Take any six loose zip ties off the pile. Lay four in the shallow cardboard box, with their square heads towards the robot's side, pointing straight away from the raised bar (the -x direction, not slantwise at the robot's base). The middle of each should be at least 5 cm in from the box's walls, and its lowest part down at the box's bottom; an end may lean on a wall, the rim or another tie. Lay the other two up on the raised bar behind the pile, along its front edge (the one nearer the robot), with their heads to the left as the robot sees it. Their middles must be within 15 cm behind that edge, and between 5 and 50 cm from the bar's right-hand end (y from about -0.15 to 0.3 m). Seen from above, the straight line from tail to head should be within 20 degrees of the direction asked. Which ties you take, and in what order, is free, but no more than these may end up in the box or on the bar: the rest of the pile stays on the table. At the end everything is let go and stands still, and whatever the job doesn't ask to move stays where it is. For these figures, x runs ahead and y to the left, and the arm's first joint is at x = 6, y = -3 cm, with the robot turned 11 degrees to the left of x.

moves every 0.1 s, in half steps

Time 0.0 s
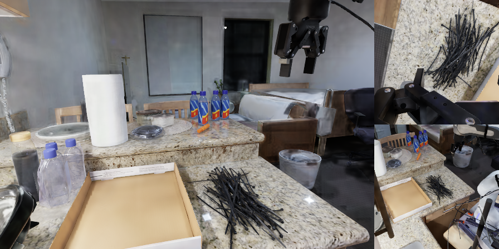C513 R564503373498599511415505447089e617453259

R490514501499500498460
R482528502499502496460
R461558503497504491460
R443582507497506486460
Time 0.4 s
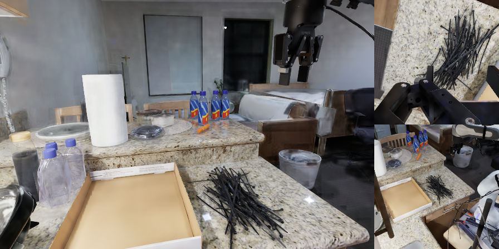C513 R561507373501599510415506447062e615452261

R424610507496508482460
R412628509493508479463
R407640511492508477472
R403644512490510478481
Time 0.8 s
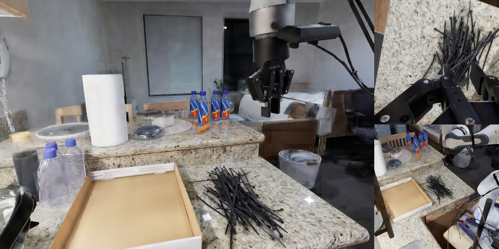C513 R549525374511599508415513449025e608447270

R403644514490510476490
R404644516490510476500
R403642519492508475500
R400638524492506475500
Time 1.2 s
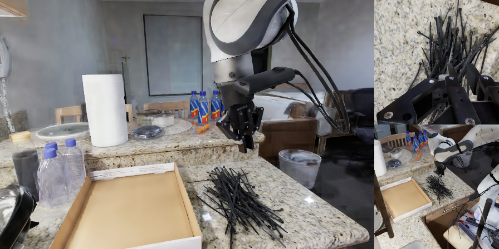C513 R536547373522597502415521451019e595442288

R397636527492506475500
R395636528492506475500
R402624528490506478500
R410612527492506482500
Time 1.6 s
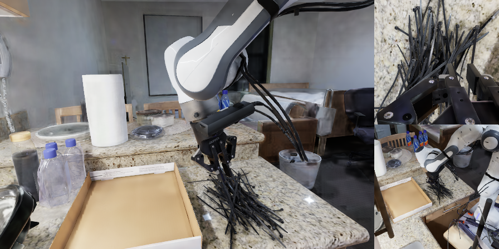C513 R523567374533594497417528451019e581443310

R428584525493506486500
R445560523496504489500
R464530519499504492500
R480508515502502493500
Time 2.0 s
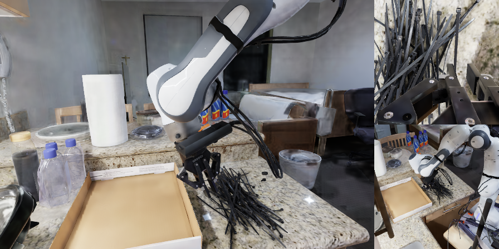C513 R515578376536593494417529452019e572448323

R491494511502502493500
R499488509502500495500
R500488506502500495500
R502490506502500495500
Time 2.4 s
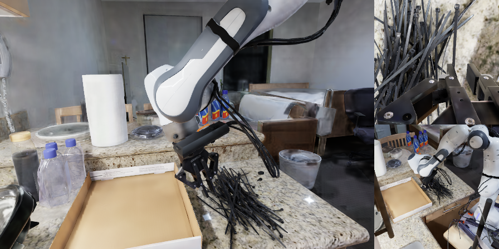C513 R514578377537593494418530452019e572449324

R501492504
R501494502
hold
hold
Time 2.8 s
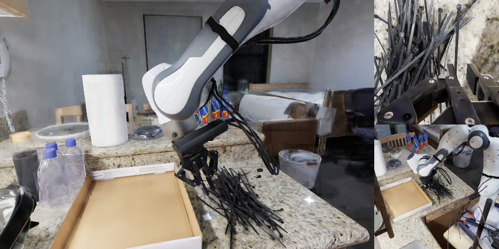C513 R515576377539592495418532452019e571449325

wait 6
R504514499
R508528497
R515548495
R519560493501498502500
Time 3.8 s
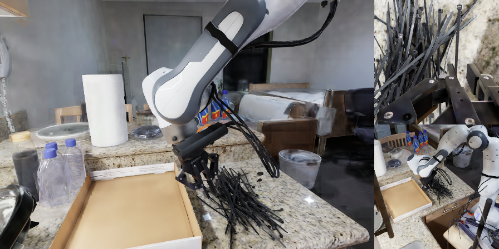C513 R515580377540592494419532452019e571450326

R520556495
R520550497
R519542500
R519536500
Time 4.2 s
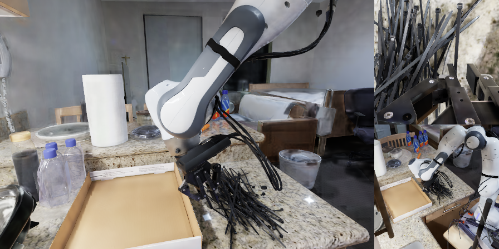C513 R517586376540591494419533451019e569452328

R517532500
R515524499
R513522502
R513520502
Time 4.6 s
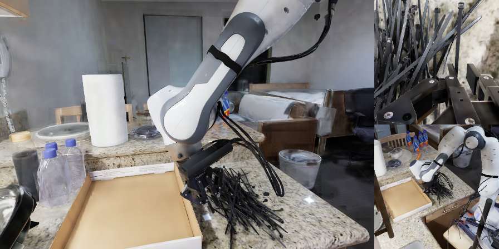C513 R518589375540591494419533451019e569452330

R515522501
R515522501
R515520501
R513516500
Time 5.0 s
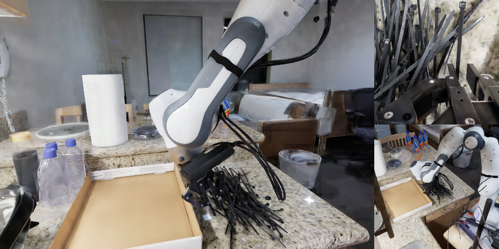C513 R519592375540591494419533451019e568453330

R511512501
R509508501
R509508501
R509506501
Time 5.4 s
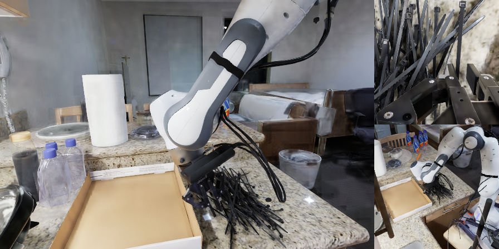C513 R519592375540592494419532451019e568453330

R509504501
R507500502
R504496501
R503494501
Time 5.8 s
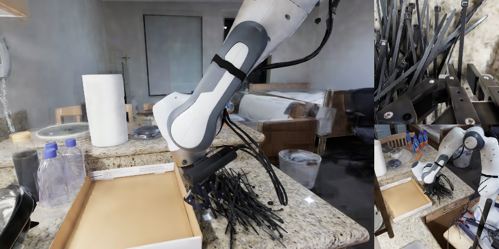C513 R520594376539592494418531452019e569453331

R502492499
R502494499
R502496499
hold
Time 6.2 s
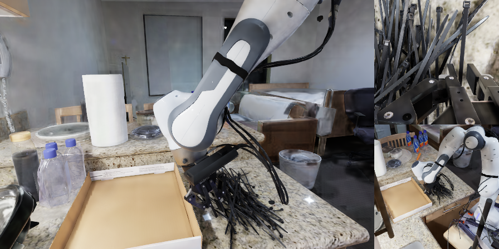C513 R520593376539592495418532452019e569452330

hold
hold
hold
R498502501499498498481
R498502501499498498481
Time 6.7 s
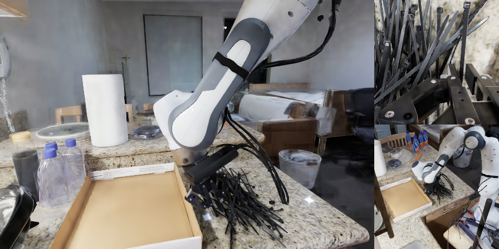C513 R521593376539592495418532452012e569452330

R498502501499498498484
R497502499497498499493
hold
hold
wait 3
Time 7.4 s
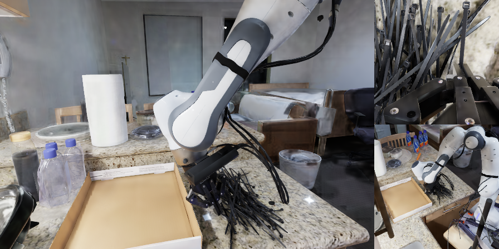C513 R521593376539592495419532451004e569452330

hold
hold
R497492499
R497484499
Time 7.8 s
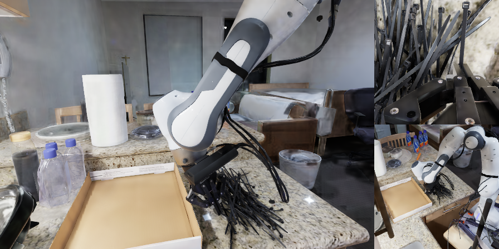C513 R521592376539592495419532450004e569452330

R497464499
R497446499
R497422499
R499404496
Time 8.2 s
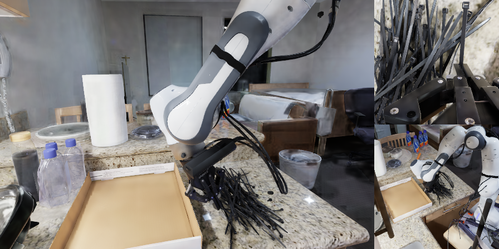C513 R520587376541591495420533449004e570451328

R500400494501504504496
R504406492501504504496
R506434492501504504496
R505458490
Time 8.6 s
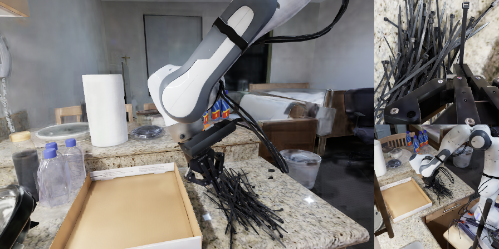C513 R520576377541591496420534450004e573448322

R503478490499504504496
R503488490499504504496
R505490490499504504496
R505490490499504504496
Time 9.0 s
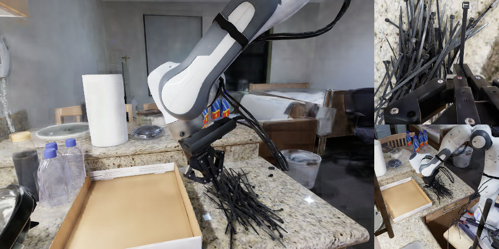C513 R520575376540591496420533450004e574447321

R506490492
R507492496
R508496497
R504500499
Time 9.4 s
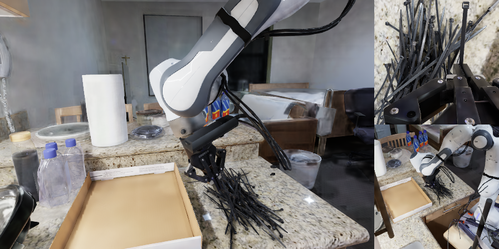C513 R520574375539592495419532451004e575447320

R502502499
R498504501
R494504502
R495504504
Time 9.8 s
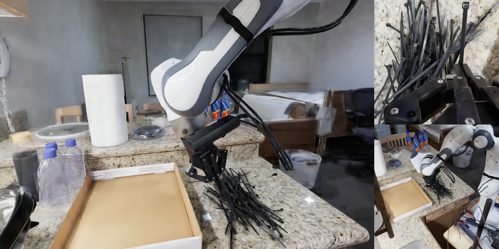C513 R521574375539592495419532451004e575446319

R494502502
R496502501
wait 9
R475504502499502503496
R453506504500506506496
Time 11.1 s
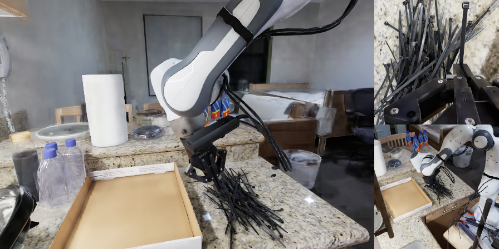C513 R520574375538592495419531451004e575447320

R418506507499510511496
R391508510500514513496
R360510510501518516496
R337514512502520518496
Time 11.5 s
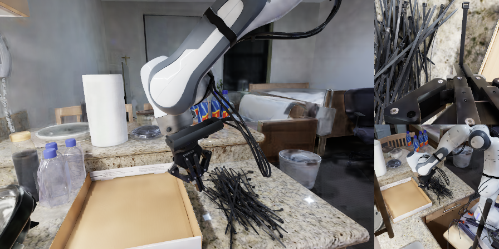C513 R505574376530595494414524455004e571449324

R320518511501522521496
R309520511501522523496
R303522513501522523496
R302522515501524523496
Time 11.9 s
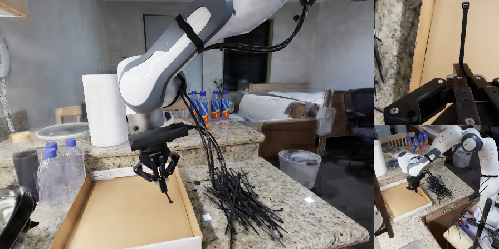C513 R479576378517598494408513462004e562456331

R308528513503522522496
R312532514503522522496
R341554512501520516496
R369574513502516512496
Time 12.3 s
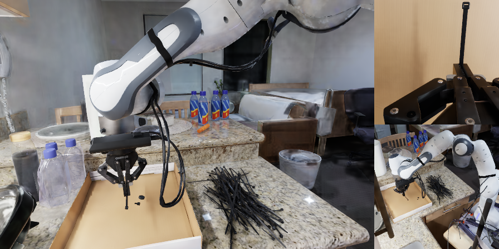C513 R454580378503600494404501470004e553466338

R414588515502512506496
R448594514504508501496
R471576514506506498496
R483558512507504496496
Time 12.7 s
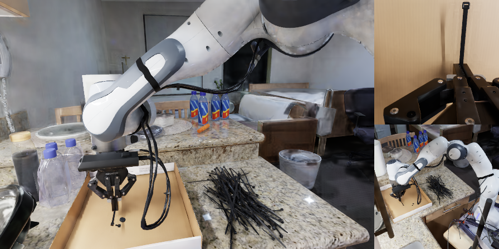C513 R447592379500600492404497474004e546475341

R489532510507504496496
R493516511509502495496
R494508508509502495514
R496506508509502495511
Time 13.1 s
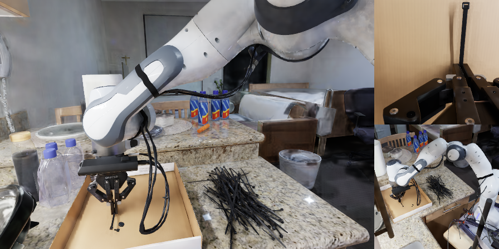C513 R446594379499600491403497474010e545476342

R496508508509502495510
R498508507509502495500
R498508505507502496500
R497506503505500496500
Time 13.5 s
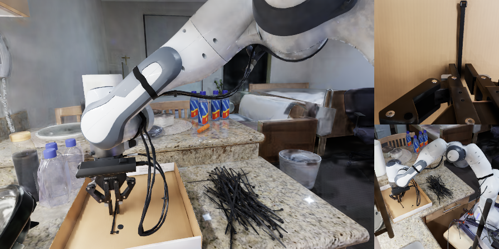C513 R446594380501600494403499475015e544477341

R499504503
R501502504
R503500503
R504500501
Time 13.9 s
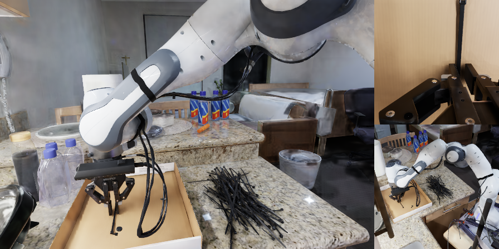C513 R445595380501600496403500475015e543477341

R504498499
R503498497
R503498497
R503498497
hold
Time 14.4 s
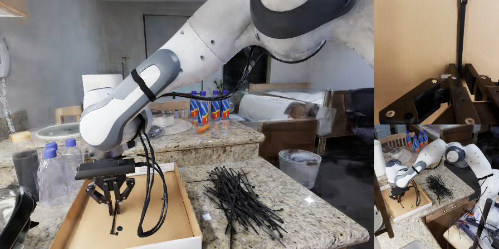C513 R445595380502600496403500475015e543477341

R501482497
R501464497
R506428498
R511398496
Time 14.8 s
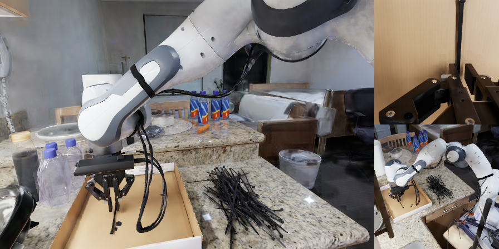C513 R445591381502600496403501475015e544476340

R553384494499500496500
R592382491498500494500
R638418488497498492500
R672456483499498490500
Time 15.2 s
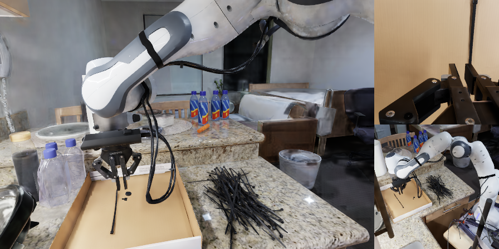C513 R455576384506600498403505475015e551467337

R693486478499496490500
R700502473499496490500
R698504474501496491500
R698504478502498493500
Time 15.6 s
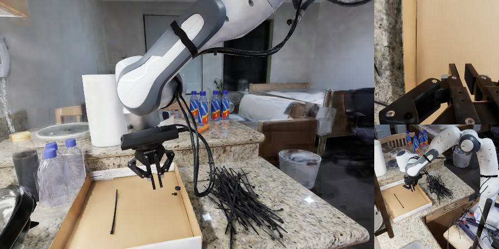C513 R481576383515599498404514474015e562456331

R692500480504498494500
R690498481504498494500
R669498482503498497500
R650498482503496497500
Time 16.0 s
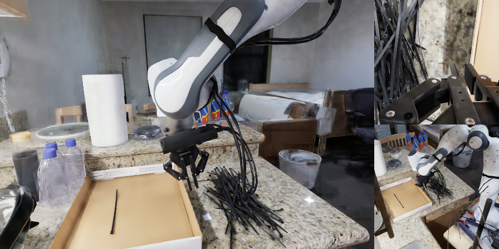C513 R506577383522598499405521475015e572449323

R615496484
R587496487505496502500
R556496489506496504500
R533496491504496505500
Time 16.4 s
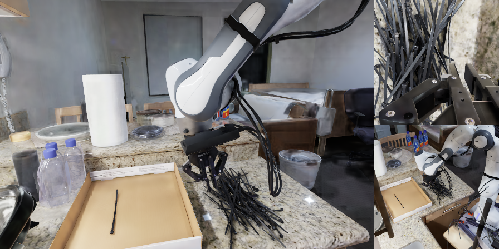C513 R517577382523597499406523475015e577446319

R521496495504496505500
R516496497504496505500
R512498498504496505500
R512498498502496506500
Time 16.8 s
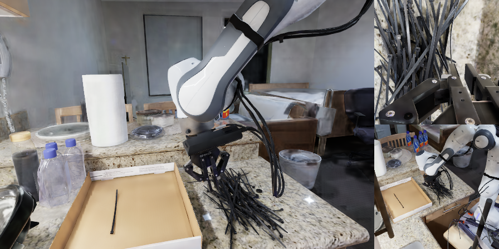C513 R518577381523597500406522474015e577445317

R513498500
R510496499
R506496498
hold
